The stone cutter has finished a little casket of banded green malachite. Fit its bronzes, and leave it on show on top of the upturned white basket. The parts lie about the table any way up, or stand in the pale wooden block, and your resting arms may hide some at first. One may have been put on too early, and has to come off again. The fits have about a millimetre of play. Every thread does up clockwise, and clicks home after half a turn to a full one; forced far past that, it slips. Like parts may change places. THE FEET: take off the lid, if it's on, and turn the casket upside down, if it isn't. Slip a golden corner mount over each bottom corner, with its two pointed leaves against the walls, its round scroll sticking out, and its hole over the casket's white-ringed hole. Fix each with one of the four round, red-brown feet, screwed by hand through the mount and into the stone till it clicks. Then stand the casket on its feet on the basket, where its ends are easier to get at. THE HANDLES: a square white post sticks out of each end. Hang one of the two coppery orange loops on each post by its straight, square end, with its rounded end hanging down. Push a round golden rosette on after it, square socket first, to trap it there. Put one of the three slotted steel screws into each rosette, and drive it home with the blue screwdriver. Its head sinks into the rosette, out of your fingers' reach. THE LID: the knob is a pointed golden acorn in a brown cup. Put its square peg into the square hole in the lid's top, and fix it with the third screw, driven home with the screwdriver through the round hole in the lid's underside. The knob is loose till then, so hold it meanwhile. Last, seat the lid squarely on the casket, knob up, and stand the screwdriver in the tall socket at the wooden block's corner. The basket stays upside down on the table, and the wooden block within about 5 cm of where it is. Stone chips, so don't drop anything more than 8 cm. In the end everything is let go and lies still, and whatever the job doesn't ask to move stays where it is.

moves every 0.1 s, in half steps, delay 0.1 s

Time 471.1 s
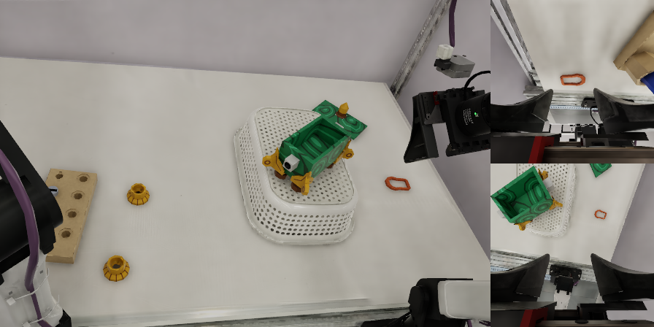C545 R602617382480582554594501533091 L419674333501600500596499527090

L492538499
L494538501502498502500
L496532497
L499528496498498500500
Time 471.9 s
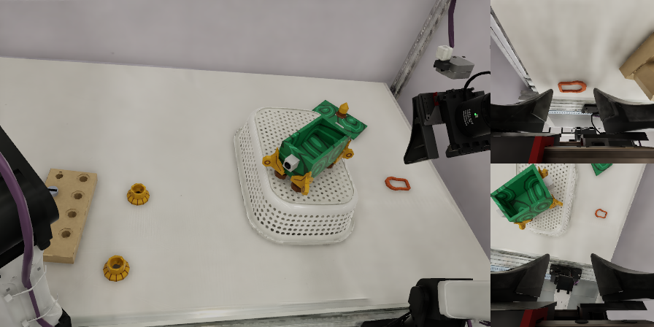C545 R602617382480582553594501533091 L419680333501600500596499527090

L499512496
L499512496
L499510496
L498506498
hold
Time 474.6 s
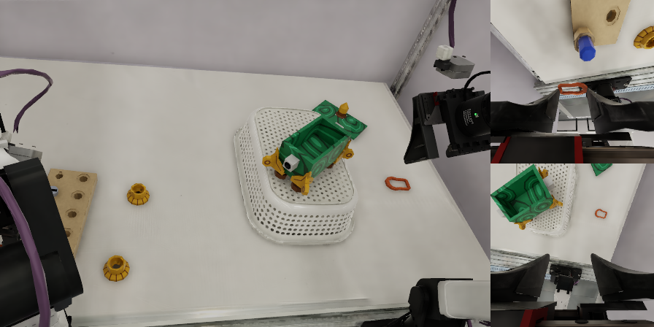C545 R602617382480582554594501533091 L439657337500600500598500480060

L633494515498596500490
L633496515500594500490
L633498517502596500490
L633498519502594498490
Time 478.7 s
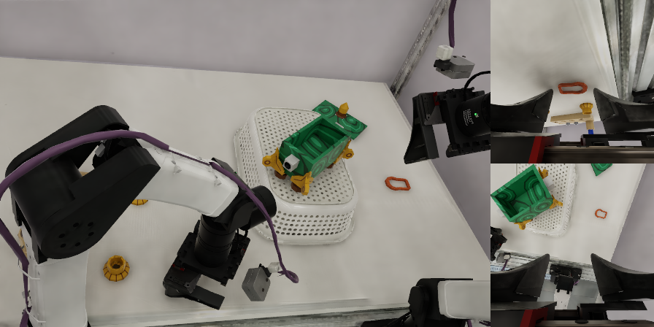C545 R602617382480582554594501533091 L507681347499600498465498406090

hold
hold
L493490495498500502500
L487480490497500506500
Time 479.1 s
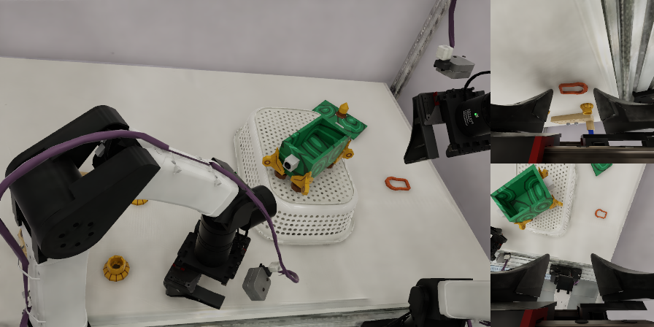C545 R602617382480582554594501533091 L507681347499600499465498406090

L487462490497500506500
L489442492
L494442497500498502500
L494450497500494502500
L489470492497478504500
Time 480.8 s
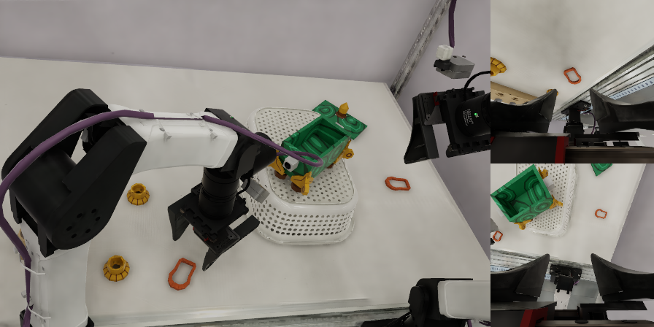C545 R602617382480582554594501533091 L510667352504600502576499435072

L494528515496430501500
L489540504495458505500
L485548496493478507500
L481542491493488509500
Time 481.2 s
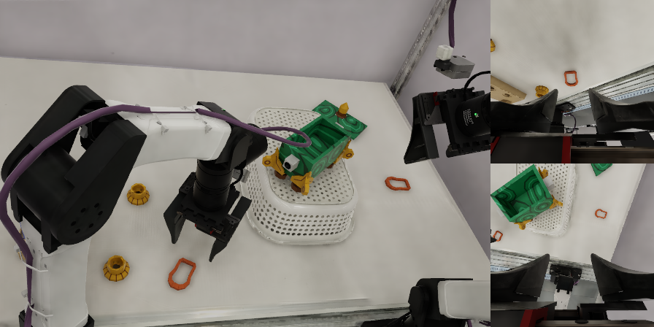C545 R602617382480582554594501533091 L510669354503600502592498461069

L483532493493492507500
L488522498495492505500
L488520498495492505500
L486520498495492505500
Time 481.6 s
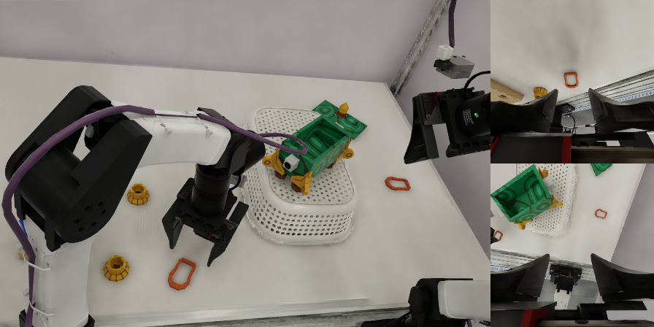C545 R602617382480582554594501533091 L509670354503600502592498461069

L486520498495492505500
L486516498495492505500
L490510498497494504500
L496502499
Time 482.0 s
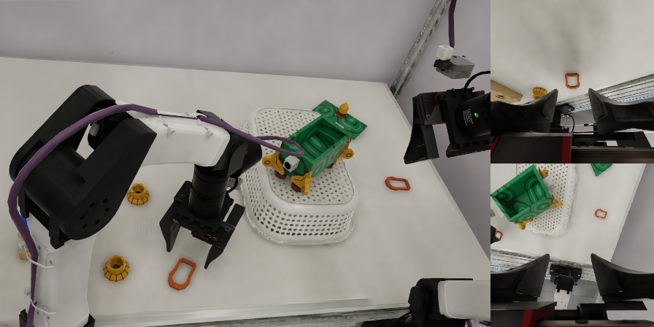C545 R602617382480582554594501533091 L508673353501600499593499464069

hold
hold
hold
L502510502505500497500
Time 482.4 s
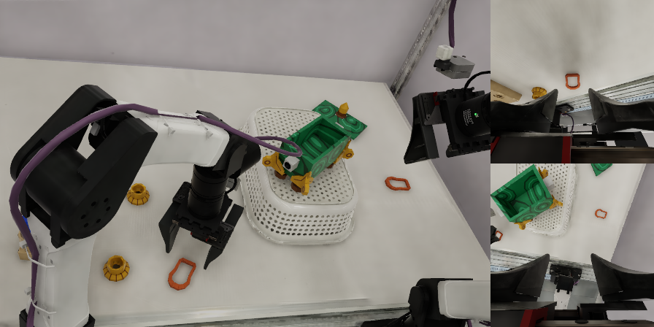C545 R602617382480582554594501533091 L508673353501600499594499465069

L503522507509498495500
L503530505509500495500
L505530507509500495500
L506526511507500497500
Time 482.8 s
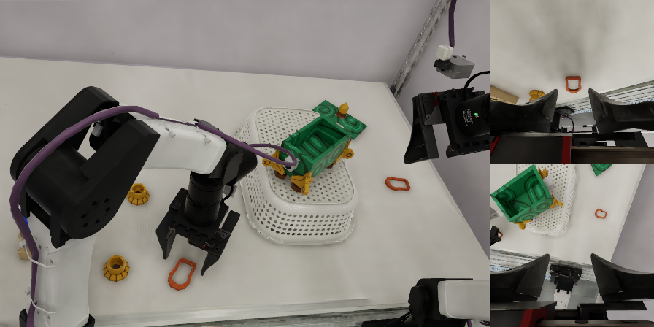C545 R602617382480582554594501533091 L507678352501600499594499465069

L505524509
L503520507
L498516502500500502500
L498510502
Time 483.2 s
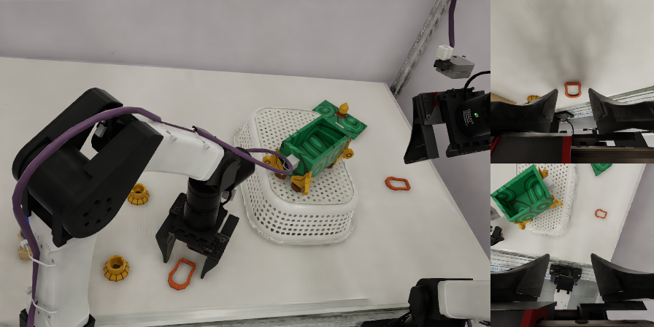C545 R602617382480582554594501533091 L507681352502600501594498465068

L499506504
L501502504
L501500504
L501500504
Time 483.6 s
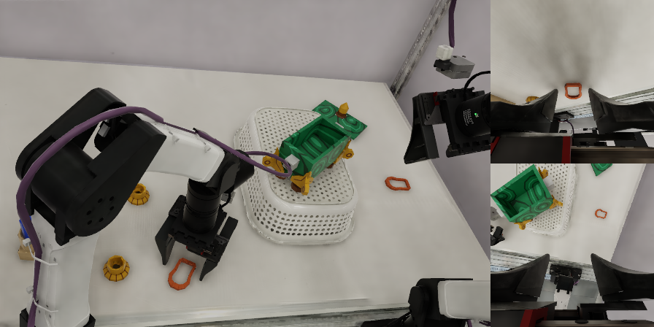C545 R602617382480582554594501533091 L507681352501600500594499465068

L501500504
L501500504
L501500504
L501500504
L501498504
L501498504
L502498502
L502498502
L502498502502502498460
L502498502502500498460
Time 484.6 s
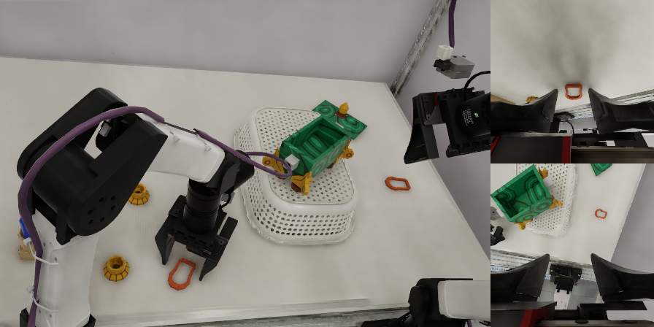C545 R602617382480582554594501533091 L507682352501600500594499465063

L502498502502500498460
L500498502502500500467
L500498500500502500467
L500498502502502500467
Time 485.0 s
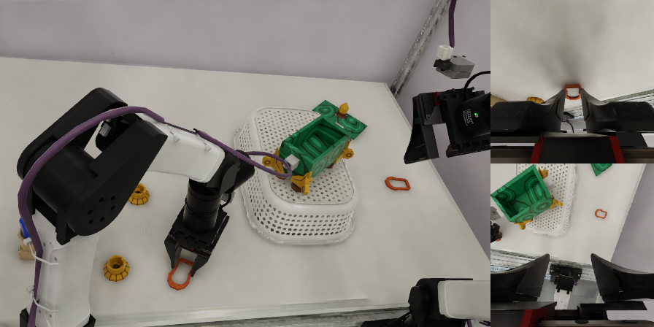C545 R602617382480582554594501533091 L507682352501600500594499465034

L496484497500500502490
L493470495497500504490
L508444513513502496490
L525418532526504486490
L556392557558510467490
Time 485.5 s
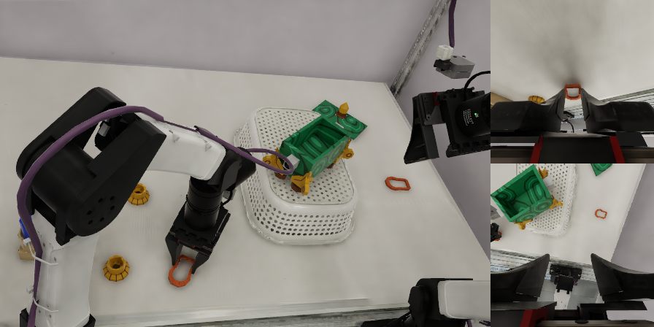C545 R602617382480582554594501533091 L507679354501600503594500465034

L581376577585514450490
L597368578600520443490
L602372575605522439490
L600372572607522440490
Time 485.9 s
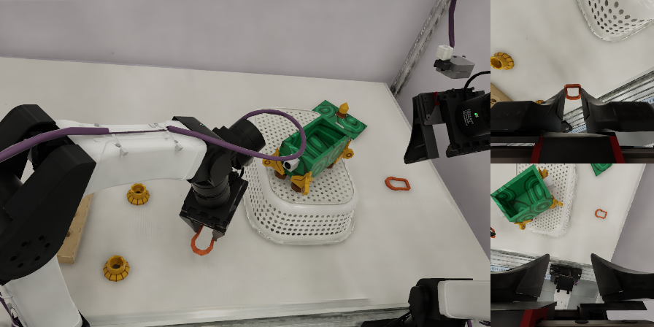C545 R602617382480582554594501533091 L518659363528586543590492458034

L600362572609522438490
L599346568614522433490
L598324562619522427490
L587328552616522429490
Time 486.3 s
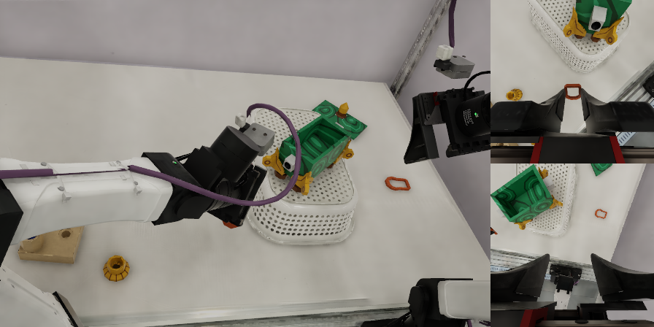C545 R602617382480582554594501533091 L529647371552549570583492445034

L579332539614520433490
L573380538589518447490
L571430537566516464490
L560472532540512480490
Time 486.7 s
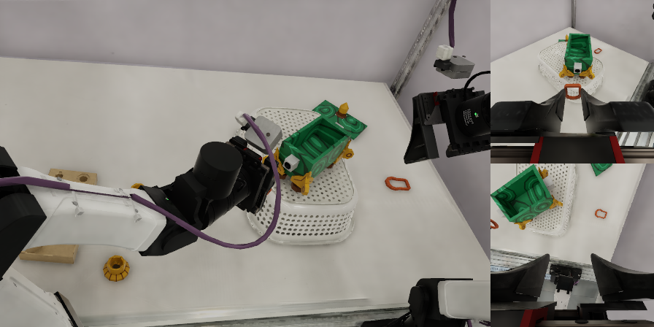C545 R602617382480582554594501533091 L538637378562509578578497438034

L545490523522510491490
L526474512515508492490
L521462505514508490490
L520456503514508490490
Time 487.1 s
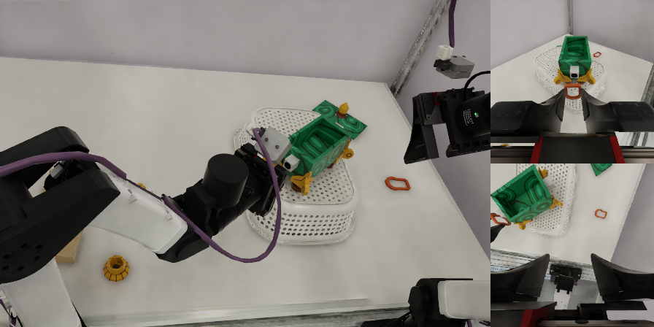C545 R602617382480582554594501533091 L542641381564507577577500436034

L518456503514506490490
L516460502514506490490
L516462502513506492490
L514466502511506492490
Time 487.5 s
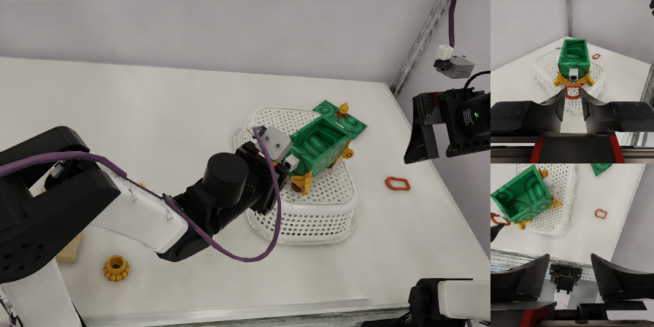C545 R602617382480582554594501533091 L543638381565504576576500435034

L510478500507504495490
L506490499
hold
L500504498
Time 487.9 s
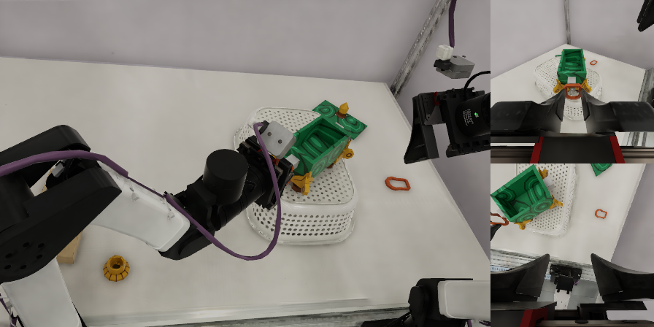C545 R602617382480582554594501533091 L544635381566499575575500434034

L500506498
L500504500
L500504500
L500504500
L500504500
L500504500
L498504500
L498504500
L502506500498502502490
L504508501497504504490
L507510507497506506490
L508510513499506506490
L505510517499504506490
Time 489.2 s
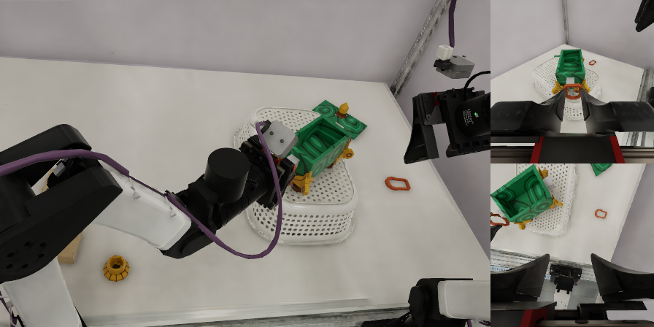C545 R602617382480582554594501533091 L546635382568499573573500432034

L499508518
L498506510
L497504508
L497506504
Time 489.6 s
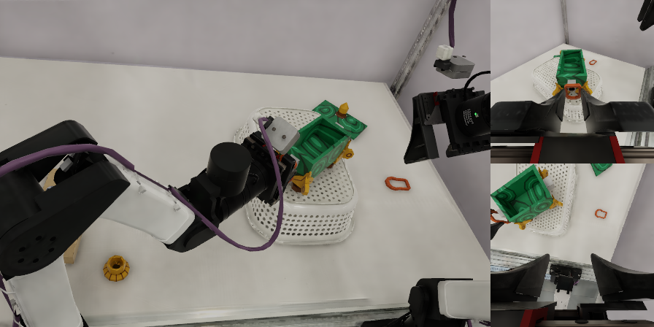C545 R602617382480582554594501533091 L546635383568500573573501432034

L497506504
L495506503
L495506503
L495506503
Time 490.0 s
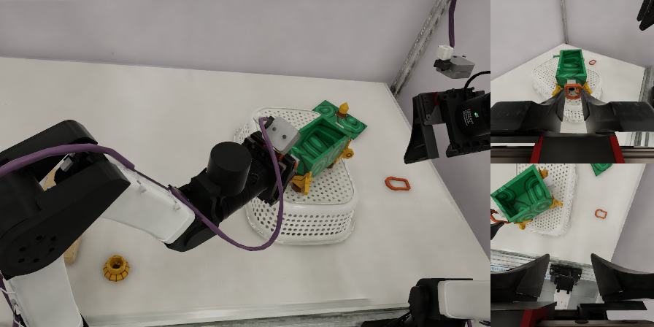C545 R602617382480582554594501533091 L546635383569501573573501431034

L498504502
hold
hold
hold
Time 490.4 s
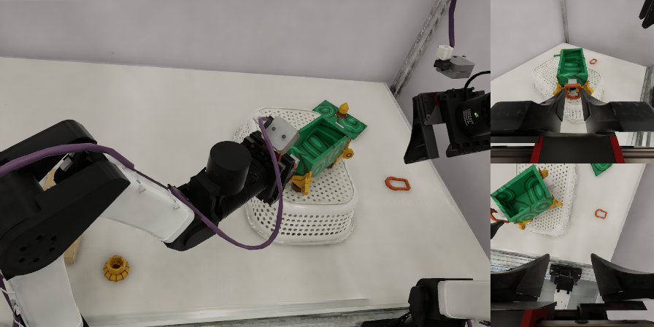C545 R602617382480582554594501533091 L546636384569501573573502431034

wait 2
L503500505
L509502509
L512502514
L514502516
L512500516
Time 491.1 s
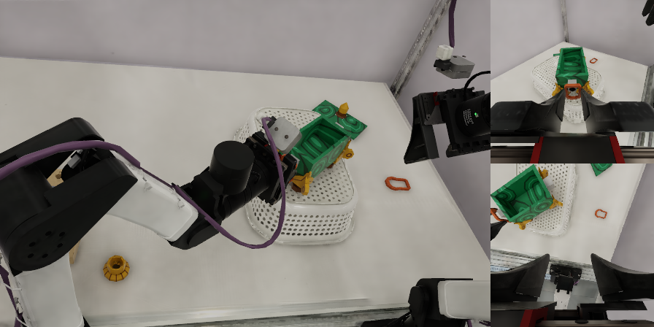C545 R602617382480582554594501533091 L547637385569503573573502431034

L512496514
L508494511
L507490507
L503490505
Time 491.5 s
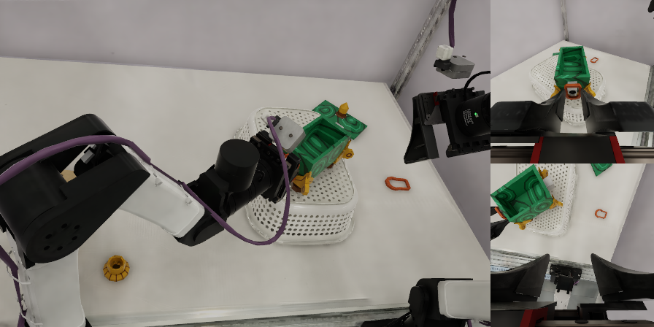C545 R602617382480582554594501533091 L549638387569504573573502431034

L502490502
L502490502
L502490502
L502490502
L500490502
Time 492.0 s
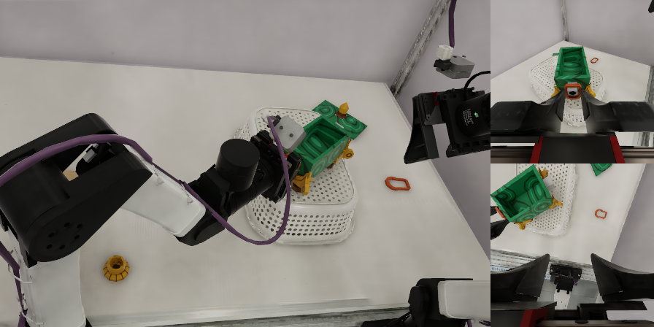C545 R602617382480582554594501533091 L549638387569503573573502431034

L500490500
L500492500
L500494500
L500496500
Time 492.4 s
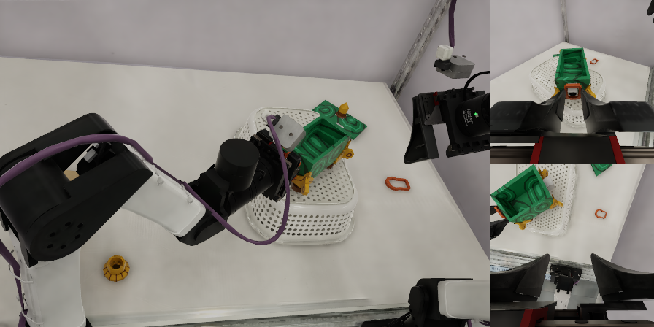C545 R602617382480582554594501533091 L549638387569502573573502431034

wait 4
L500502500498498498490
L500506500
L500510500
L500512498498500500523
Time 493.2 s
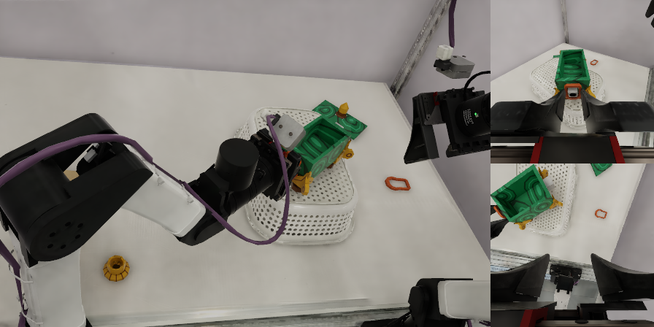C545 R602617382480582554594501533091 L549637387569501573573502431034

L500514498496500501523
L500514498496500501522
L498514498
L498514498
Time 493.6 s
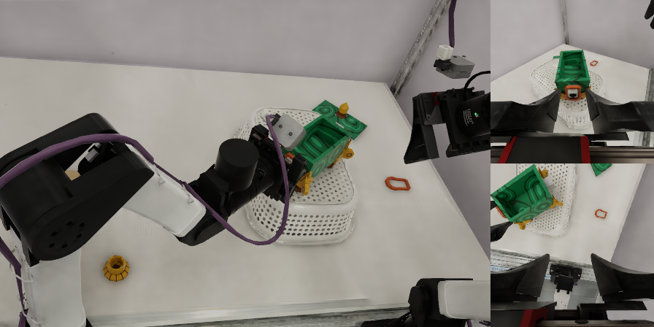C545 R602617382480582554594501533091 L549637388569500573573502431055

L498514498
L498514498
L493514493
L488514486
L474514472
L462512458
L460510455495500503500
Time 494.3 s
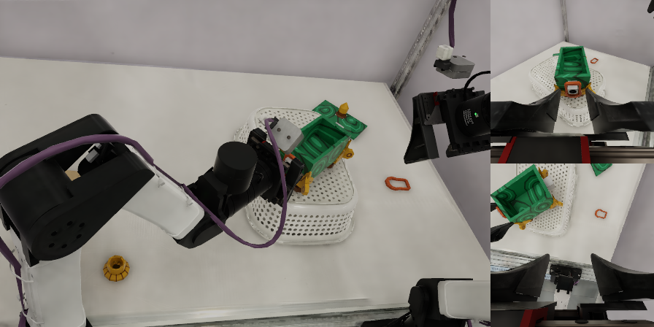C545 R602617382480582554594501533091 L547641385569504573573502431055

L468506461493500503500
L458542459477500521500
L441592448456500538500
L394618417430498560500
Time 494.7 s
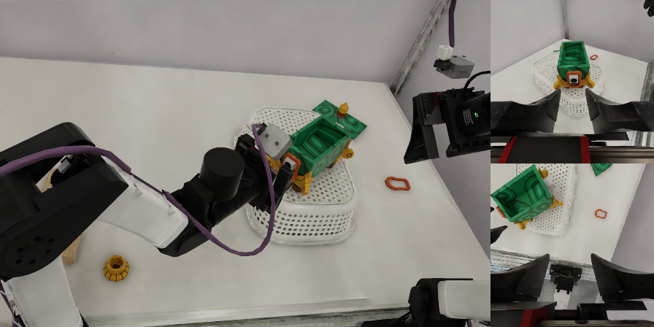C545 R602617382480582554594501533091 L542642381568510572573501431055

L354624388410498573500
L325608376403496580500
L314592370398496581500
L312578369396498581500
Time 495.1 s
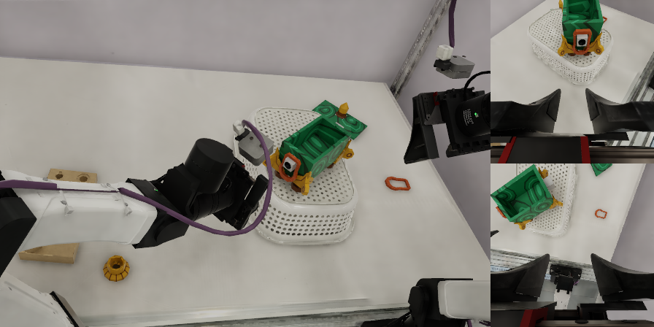C545 R602617382480582554594501533091 L527649372561542567574500433055

L305564364394498583500
L301558364394498583500
L301554362396500583500
L314558372401502580505
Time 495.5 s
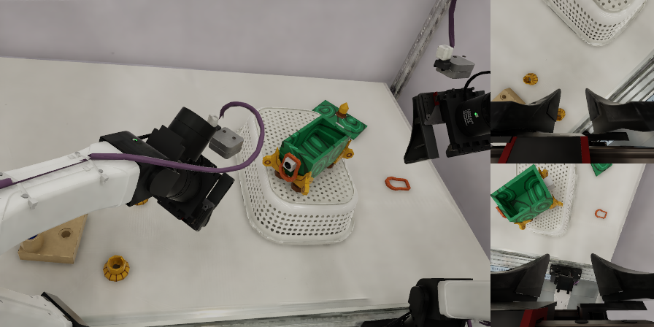C545 R602617382480582554594501533091 L501655363534584543580499440055

L330560380403502574505
L369562407424502557505
L403556436445502540500
L441546452466504523500
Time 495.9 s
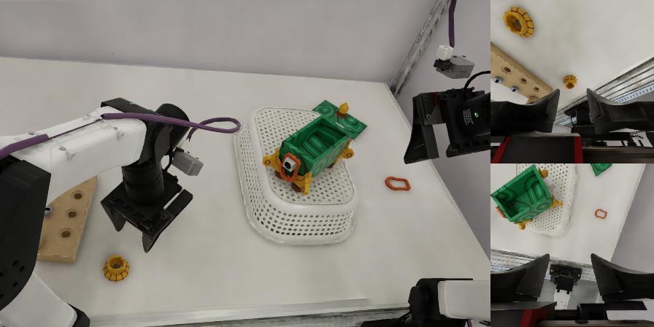C545 R602617382480582554594501533091 L483664354509599512583499444060

L464540456477504515500
L477530456482506511500
L483518465487506508500
L486510474489504506500
